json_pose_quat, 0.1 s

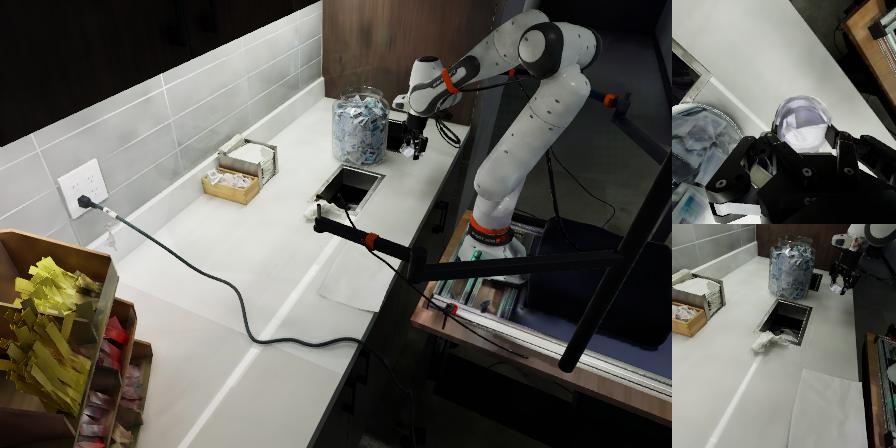R 342 -227 111, 4 -4 -100, -76 65 -6, 66. Camera -102 1189 928, 37 -70 -62, -88 -48 2
{"arm": {"position": [0.342, -0.227, 0.111], "rotation": [0.012, -0.417, 0.909, -0.027], "gripper": 0.066}}

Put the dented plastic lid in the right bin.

{"arm": {"position": [0.356, -0.267, 0.106], "rotation": [0.022, -0.428, 0.903, -0.022], "gripper": 0.026}}
